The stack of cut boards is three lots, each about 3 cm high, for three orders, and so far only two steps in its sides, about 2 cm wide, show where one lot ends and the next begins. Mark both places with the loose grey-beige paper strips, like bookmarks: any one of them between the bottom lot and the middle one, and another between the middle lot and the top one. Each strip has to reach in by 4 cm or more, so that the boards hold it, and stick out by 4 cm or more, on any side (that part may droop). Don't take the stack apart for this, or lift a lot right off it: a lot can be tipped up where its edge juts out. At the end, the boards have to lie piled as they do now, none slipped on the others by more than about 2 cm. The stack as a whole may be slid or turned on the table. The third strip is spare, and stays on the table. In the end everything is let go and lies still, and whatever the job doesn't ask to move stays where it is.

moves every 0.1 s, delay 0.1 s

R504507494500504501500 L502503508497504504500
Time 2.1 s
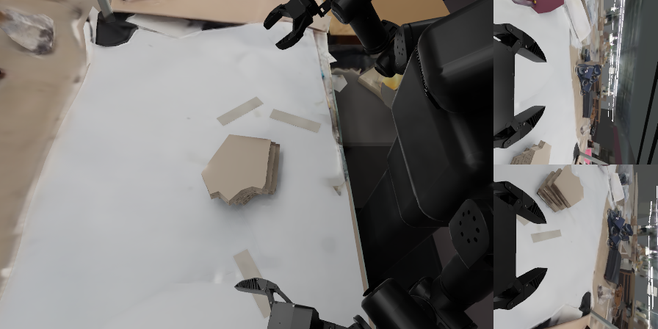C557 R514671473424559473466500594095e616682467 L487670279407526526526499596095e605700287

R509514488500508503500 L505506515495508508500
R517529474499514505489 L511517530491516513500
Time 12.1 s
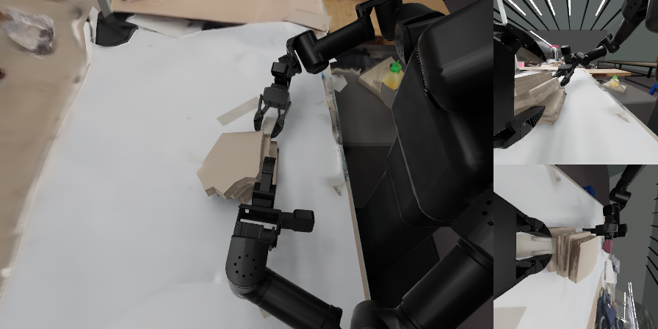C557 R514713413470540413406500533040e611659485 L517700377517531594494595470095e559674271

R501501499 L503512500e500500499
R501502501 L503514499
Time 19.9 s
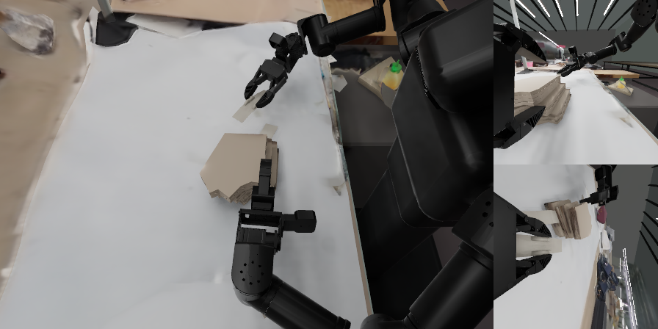C557 R510704439452532418414503551040e620655486 L514695374510531595498595469095e560671265

R530489472495477506490e493517493 L496485499
R511494477496488504490 L496486499
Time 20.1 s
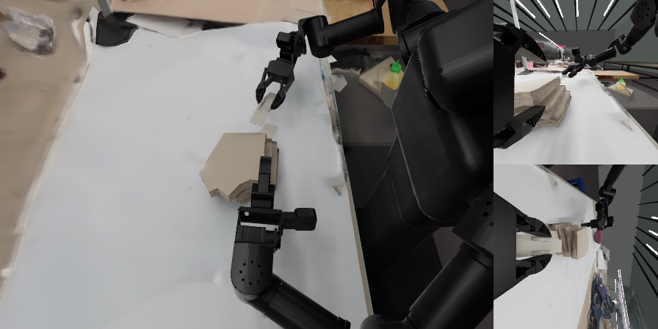C557 R518703433467528410406502535040e619658485 L513692374510531595498595469095e560670265

R497499485499497502490 L496487499
R495498492 L496491499
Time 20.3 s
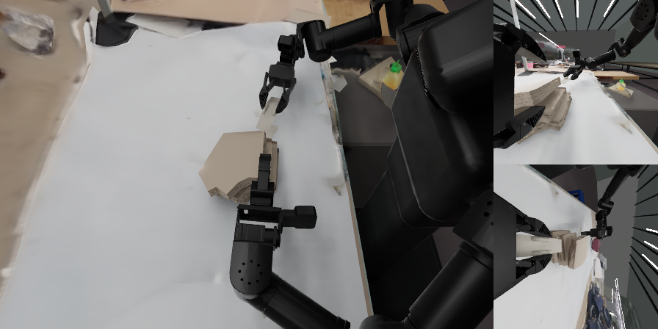C557 R518704430469527409406502533040e618659484 L513690374510531595498595469095e560669265

R497494496 L496493499
R497494498 L497496499
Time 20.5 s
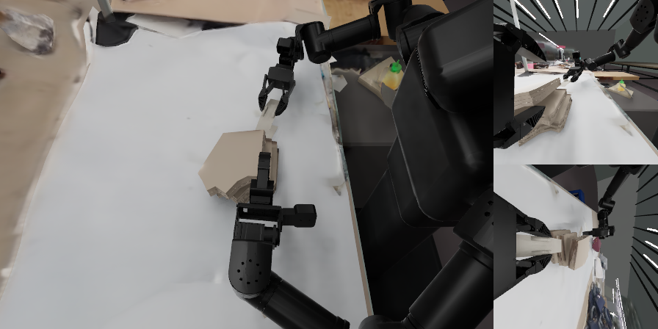C557 R517704430469527409406502533040e617660484 L513689374510531595497595469095e559669265

R498494498 L498498499
R498494499 L498498499
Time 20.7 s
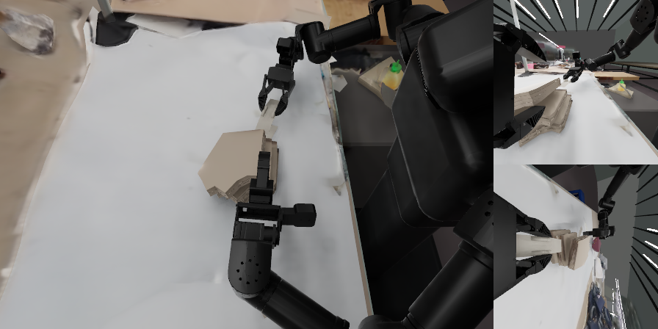C557 R517704429469527409406502533040e617660484 L512689374510531595497595469095e559669265

R498495499 L498499498
R499497500 L498499498
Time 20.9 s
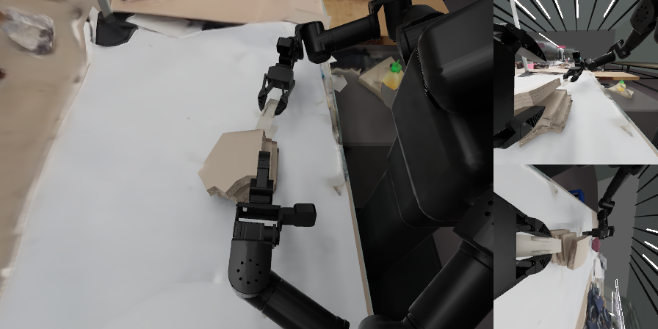C557 R517703429469527409405501533040e617660484 L512689374510531595497595469095e559668264

R499498500 L499499499
hold
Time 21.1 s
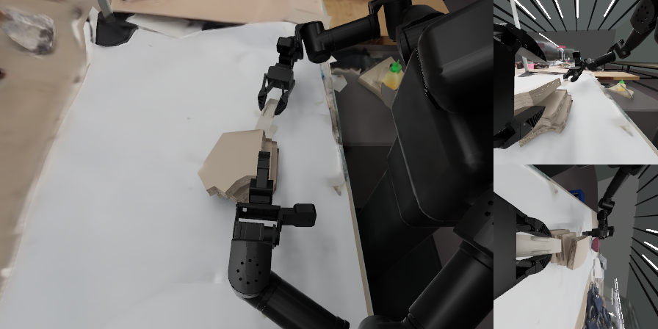C557 R517703429469526409405501533040e617660484 L512689374509531595497595469095e559668264

hold
hold
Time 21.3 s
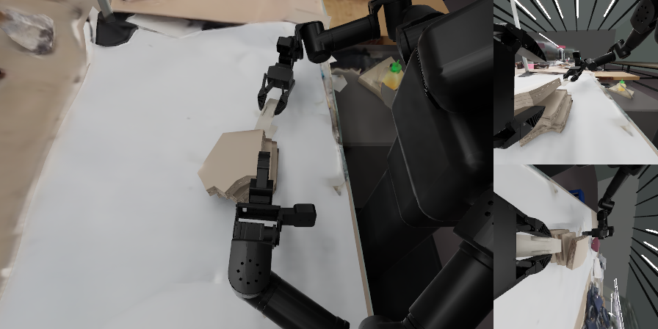C557 R517702429469526409405500533040e617660484 L512688374509531595497595469095e559668264

hold
R498500496
R497501493501500500490
R494503485503500499490
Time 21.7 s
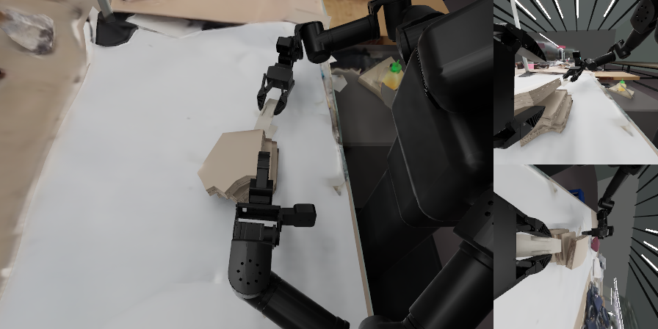C557 R516702428468526409406500533040e617660484 L512688374509531595497595469095e559668264

R492504480504499498490
R492502477506498498490
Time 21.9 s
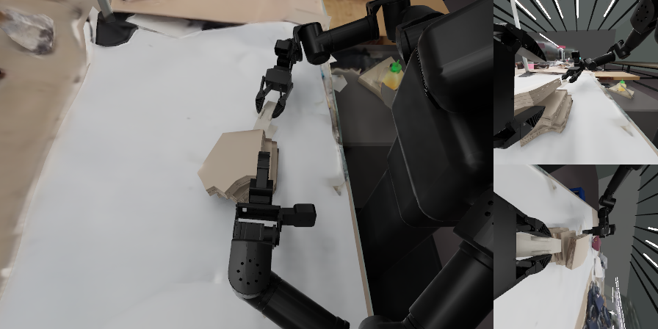C557 R514703424469529410406501533040e615660484 L512688374509531595497595469095e559668264

R492502478507499499490
R494502477507499499490
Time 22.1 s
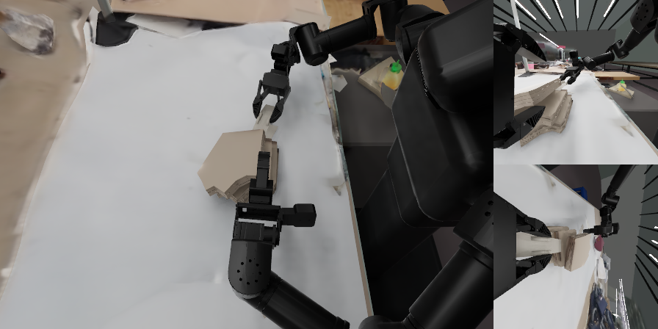C557 R512704420469533411406500533040e613659484 L512688374509531595497595469095e559668264

R494503477508499497490
R494502478508499498490 L500502500
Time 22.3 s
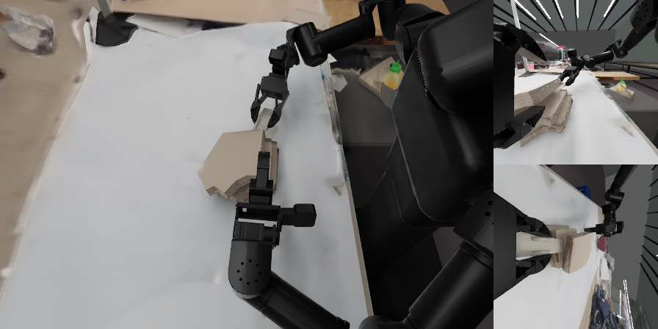C557 R511705415470538413406501533040e611659485 L512688374509531595497595469095e559668264

R495500480507499499490e490502499 L500504499
R497501486505499499490e493504498 L501508499
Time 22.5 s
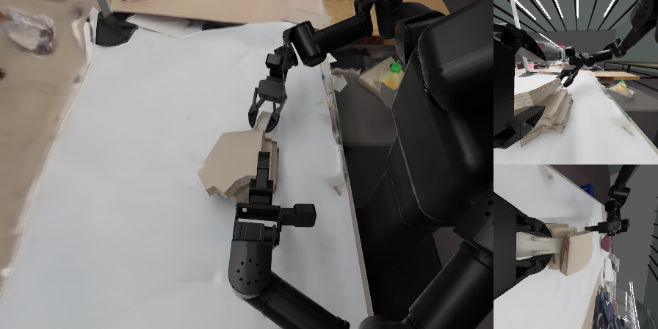C557 R509705411470543415406500533040e609658485 L512689374509531595497595469095e559669264

R498500490 L502512499
R499501495 L503513500
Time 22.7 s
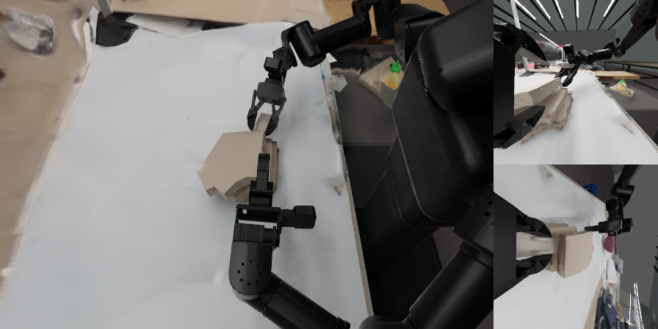C557 R509705409471545415406500533040e608659485 L512691373509531595497595469095e560669264

R500502498 L503513500
L502513500
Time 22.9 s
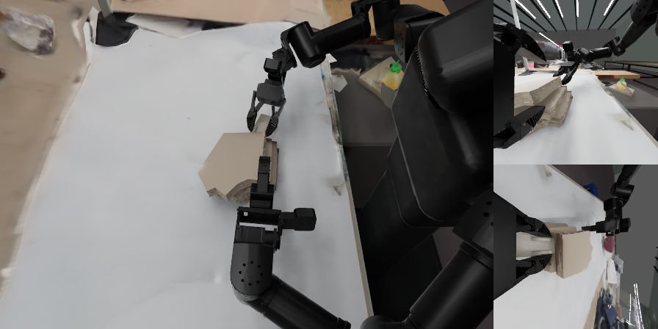C557 R509705409471544415405500533040e608659485 L513694373509531595497595469095e560670265

L502513500
L502511500
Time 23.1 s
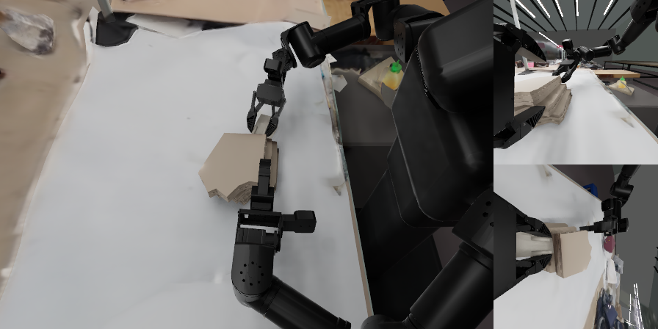C557 R509705409471544415405500533040e608659484 L513697373509531595497595469095e561671265

L502509499
L501507499
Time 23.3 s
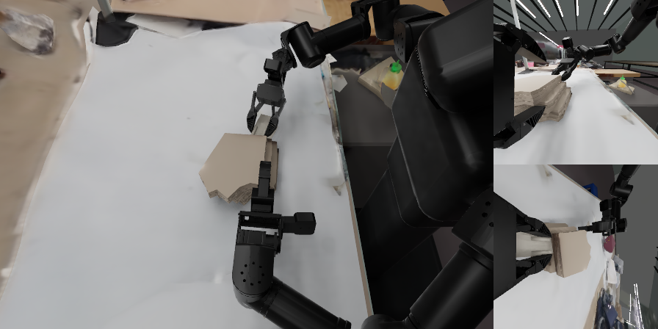C557 R509705409471545415405500532040e608659484 L513698373509531595497595469095e561671265

L501505499
L501504500
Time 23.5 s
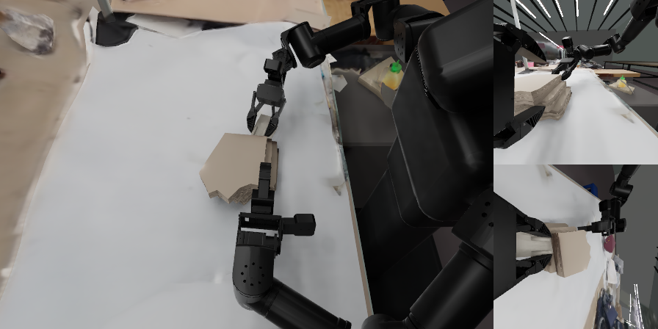C557 R509705409471545415405500532040e608659484 L513699373509530595497595470095e561672265

L501503500
L501503500
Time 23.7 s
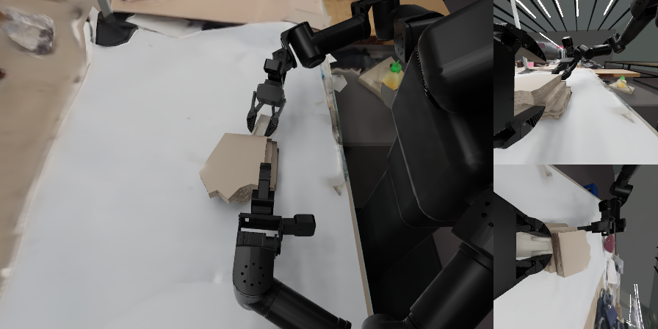C557 R509705409471545415405500532040e608659484 L513699373509530595497595470095e561672265

L501503500
L501503500
L501502500
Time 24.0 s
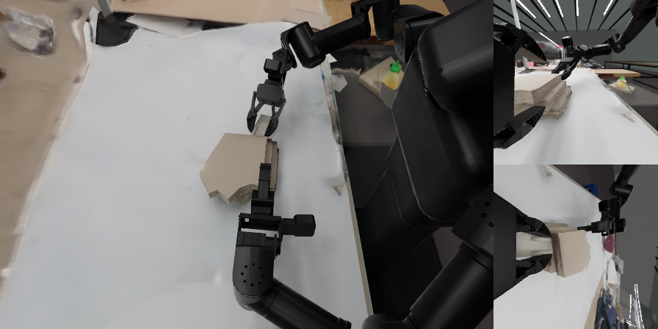C557 R509705409471545415405500532040e608659484 L513699373509531595497595470095e561672265

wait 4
R500500500501500499523 L500500494
R500500500501500499523 L499500488
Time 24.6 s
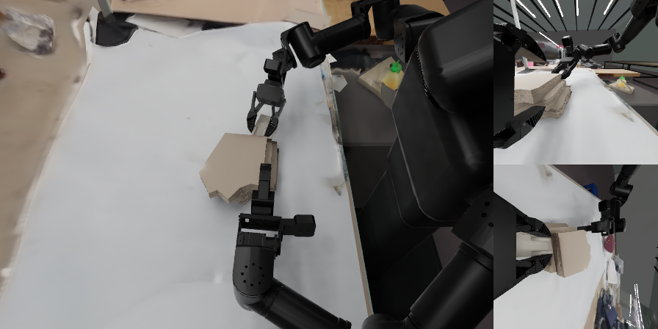C557 R509705409471545416405500533041e608660484 L514699372510530595497595470095e561672265

R500499500500500500520 L495496474
R501498500500499500509 L493491465
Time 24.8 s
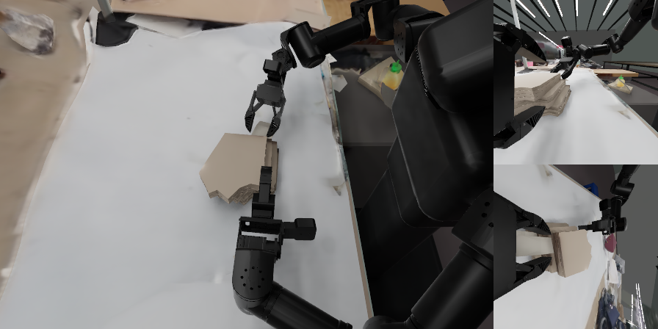C557 R509705409471545416406500533060e608659484 L514699368510530595497595470095e562670263

L492483462
L494478464
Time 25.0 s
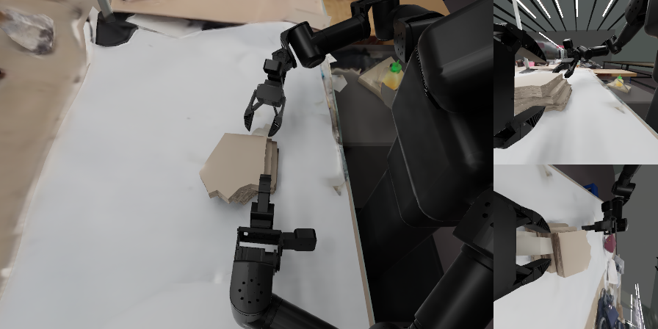C557 R509705409471545416405500532062e608659485 L513696360510530595498595470095e563668260

R502498507 L494482473
R504496513 L495489483
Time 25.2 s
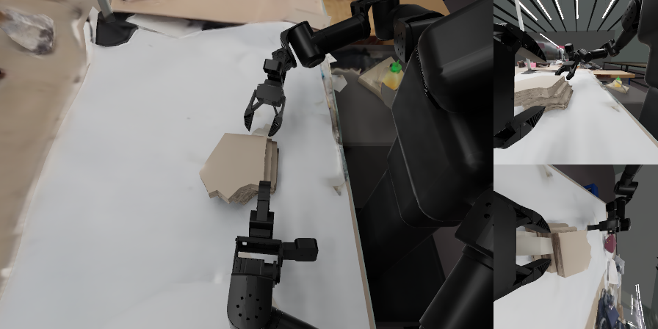C557 R509705409472545415405500532062e608658485 L512692354510530595497595470095e563665257

R508490526500500500508 L498495492
R512483536500500500508 L498498496
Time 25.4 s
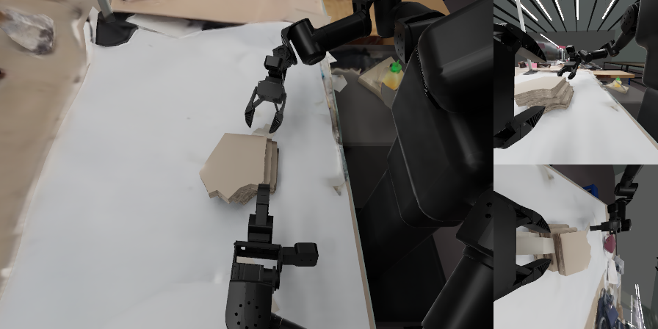C557 R511703414472545415405501532063e610655487 L512691353510530595497595470095e563664256

R512475538501501500525 L499499499
R511469535501501500521
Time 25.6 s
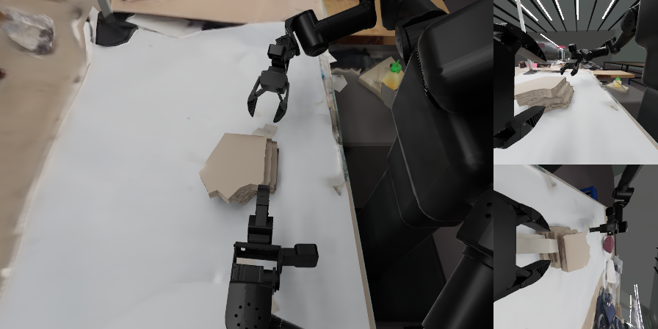C557 R513698422471545415405501533072e613650488 L512691353510530595497595470095e563664256

R508475524501500500522e518499499
R505483516500501500512e513506497 Le499493496
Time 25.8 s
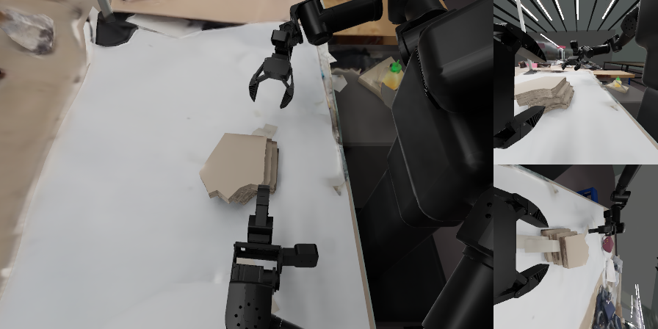C557 R515692427472546416405500532088e617648489 L511691352509531595497595470095e563663255

R503493506499500500506 Le499493496
R501498502
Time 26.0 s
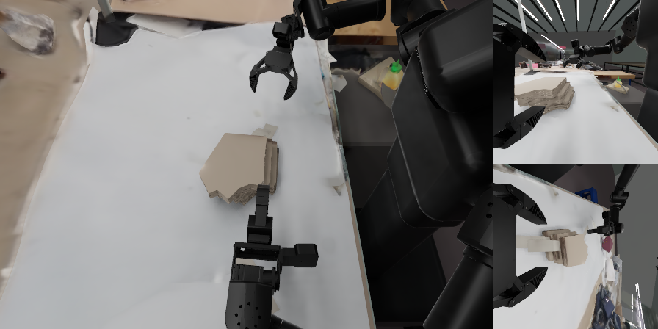C557 R515690429471546416405500532094e618649488 L511691352509531595497595470095e563663255

hold
hold
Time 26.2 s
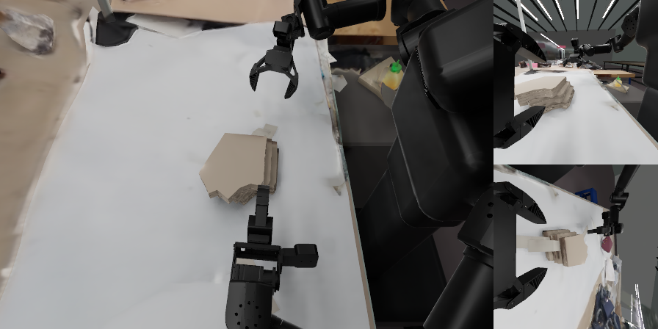C557 R516690429472546416405500532094e618649488 L511691352509531595497595469095e563662255

hold
hold
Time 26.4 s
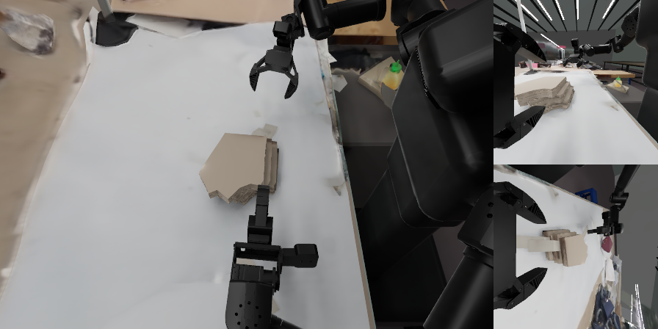C557 R516690429472546416405500532094e618649488 L511691352509531595497595470095e563662255

hold
hold
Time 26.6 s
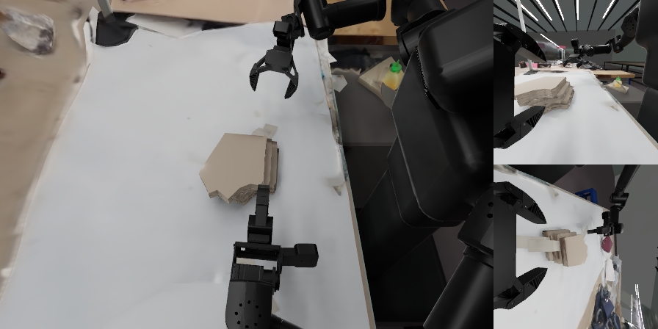C557 R516690429472546416405500532094e618649488 L511691352509531595497595470095e563662255

hold
hold
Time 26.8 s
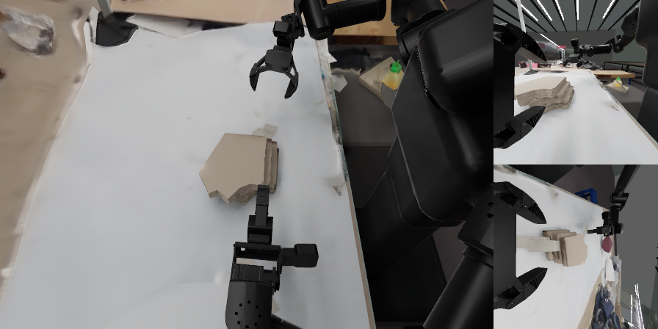C557 R516690429472546416405500532094e618649488 L511691352509531595497595470095e563662255

hold
hold
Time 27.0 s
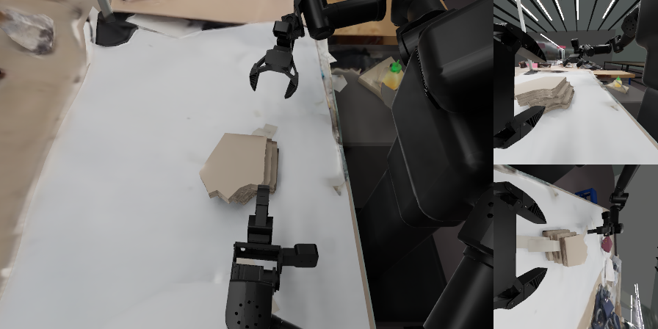C557 R516690429472545416405501532094e618649488 L511691352509531595497595470095e563662255

hold
hold
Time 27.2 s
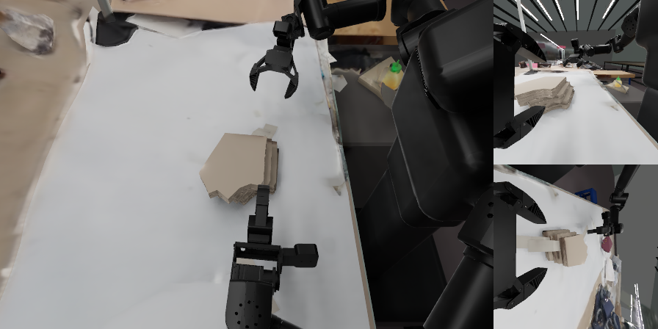C557 R516690429472545416405501532094e618649488 L511691352509531595497595470095e563662255

hold
hold
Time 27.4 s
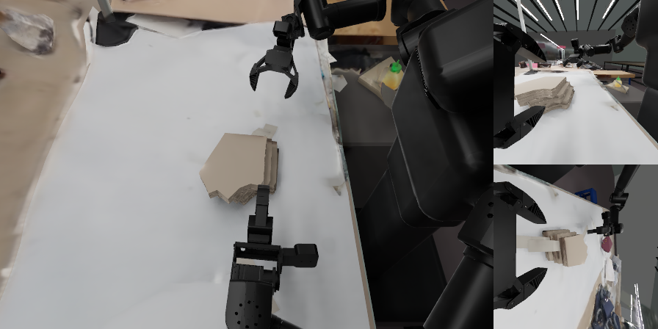C557 R516690429472545416405501532094e618649488 L511691352509531595497595470095e563662255

hold
hold
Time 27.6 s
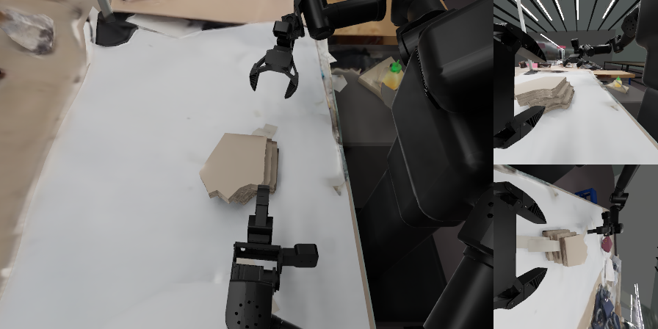C557 R516690429472545416405501532094e618649488 L511691352509531595497595470095e563662255

hold
hold
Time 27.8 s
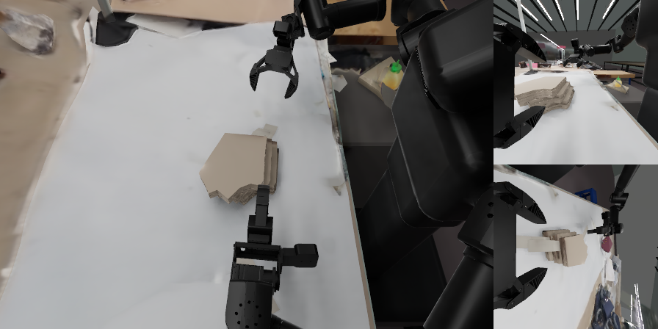C557 R516690429472545416405501532094e618649488 L511691352509531595497595470095e563662255

done
